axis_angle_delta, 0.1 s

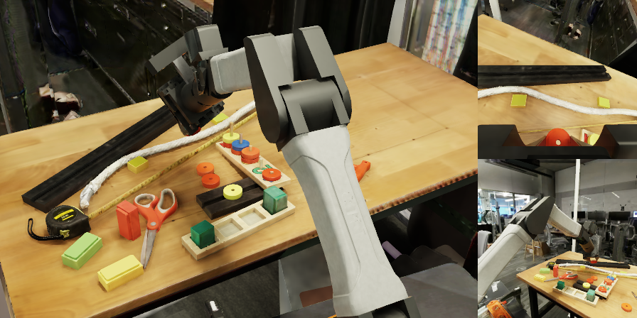R 628 52 105, 76 22 -61, 44 -86 24, 33. Camera -289 263 669, 78 -26 -57, -32 -95 0

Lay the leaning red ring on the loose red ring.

position: -2.9 -1.9 -0.8; rotation: 0.55 -0.16 -0.82 22.0; gripper: 2.8
